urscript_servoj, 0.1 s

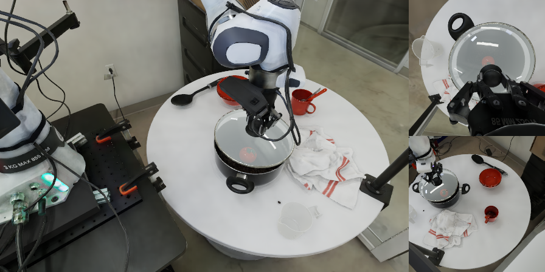R joints 4 32 -18 -124 20 153 -30, 527 -156 188, -2 0 -100, -1 100 0, 46. Camera 141 -474 690, 36 56 -75, 82 -56 -3
servoj([0.0661, 0.5646, -0.3227, -2.1702, 0.3568, 2.6734, -0.5308])
rq_move(121)

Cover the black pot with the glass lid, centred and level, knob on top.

servoj([0.0661, 0.5590, -0.3121, -2.1932, 0.3729, 2.6988, -0.5352])
rq_move(240)
